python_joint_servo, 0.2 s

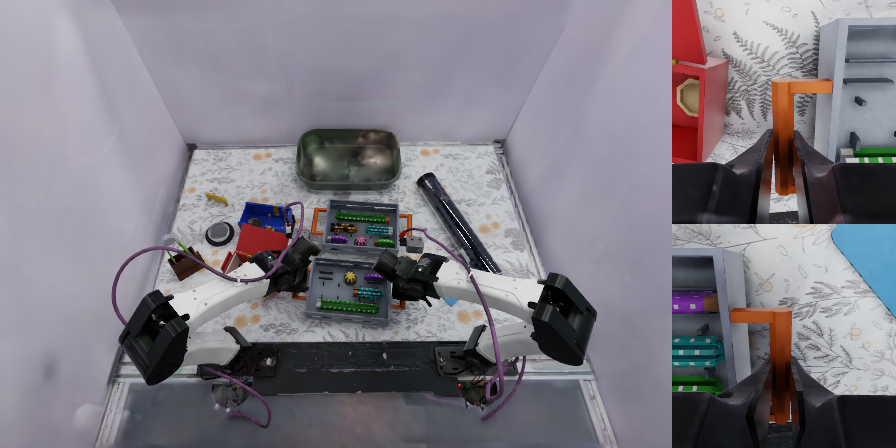R joints 56 76 46 -46 24 59, 170 -129 60, 47 -5 -88, -10 -99 0, 15. L joints -45 70 41 -37 -17 -35, 196 156 62, 48 -5 -87, -11 -99 0, 15. Camera -196 38 975, 54 1 -84, 0 -100 -1
right.servo_j([0.976, 1.328, 0.801, -0.797, 0.418, 1.034])
right.gripper.move(0.015)
left.servo_j([-0.784, 1.219, 0.714, -0.653, -0.302, -0.605])
left.gripper.move(0.015)

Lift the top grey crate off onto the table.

right.servo_j([0.977, 1.324, 0.793, -0.800, 0.443, 1.038])
right.gripper.move(0.000)
left.servo_j([-0.786, 1.251, 0.718, -0.632, -0.305, -0.607])
left.gripper.move(0.000)
